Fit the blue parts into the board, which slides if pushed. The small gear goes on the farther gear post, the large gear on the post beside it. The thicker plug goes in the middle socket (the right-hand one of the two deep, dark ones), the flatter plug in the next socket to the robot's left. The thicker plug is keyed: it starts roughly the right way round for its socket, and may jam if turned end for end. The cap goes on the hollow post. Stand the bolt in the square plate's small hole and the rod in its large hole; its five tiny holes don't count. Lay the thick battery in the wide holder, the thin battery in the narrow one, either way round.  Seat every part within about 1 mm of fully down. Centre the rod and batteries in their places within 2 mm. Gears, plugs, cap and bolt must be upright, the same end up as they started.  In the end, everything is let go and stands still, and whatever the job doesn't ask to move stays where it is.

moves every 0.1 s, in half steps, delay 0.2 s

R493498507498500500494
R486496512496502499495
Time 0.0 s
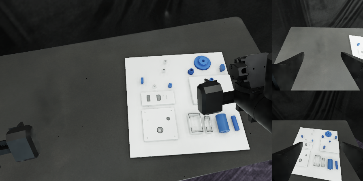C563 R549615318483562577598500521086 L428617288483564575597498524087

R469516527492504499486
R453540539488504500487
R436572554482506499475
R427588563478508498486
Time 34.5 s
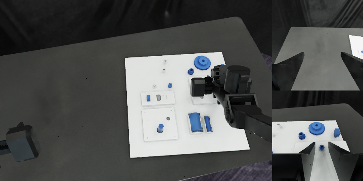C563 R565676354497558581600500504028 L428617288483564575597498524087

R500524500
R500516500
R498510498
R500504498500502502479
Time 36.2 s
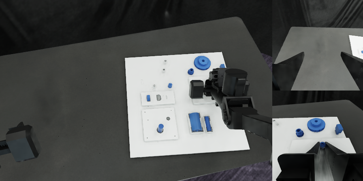C563 R565680354497559581600501503009 L428617288483564575597498524087

R500464502
R498460500
R496462497
R477468480496494499500
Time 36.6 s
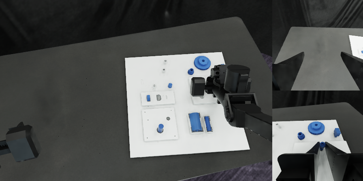C563 R565675355497559581600501503009 L428617288483564575597498524087

R457474467490486498500
R430488444485478495500
R414498429481474495500
R404504421479472494500
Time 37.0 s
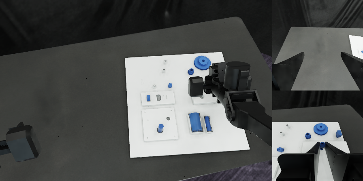C563 R558669349492564577599499511009 L428617288483564575597498524087

R404502419479472494500
R404504419479472494500
R404506417479472494500
R416522429481476495500
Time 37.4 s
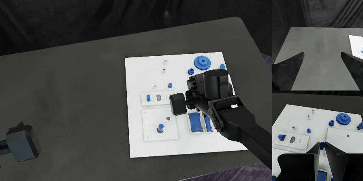C563 R538670332480575563595499531009 L428617288483564575597498524087

R429536442485480495500
R457538465490488498500
R477530480494492499500
R493514495
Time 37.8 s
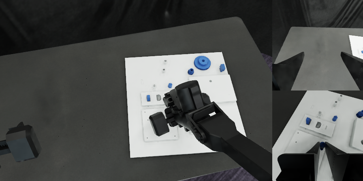C563 R524676320475582551590500544009 L428617288483564575597498524087

R496502497
hold
hold
hold
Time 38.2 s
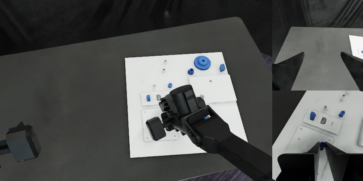C563 R524678320475583550589500545009 L428617288483564575597498524087

R498502500
R498506500
R500510500
R500508500
R500506502
R498504502
R496502501
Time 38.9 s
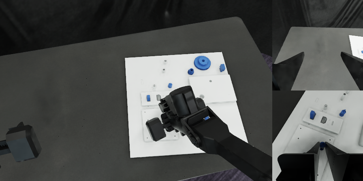C563 R524679320474583550589500545009 L428617288483564575597498524087

R497504504502500500500
R500502500521500510500
R503500494538500518500
R504500488543500523500
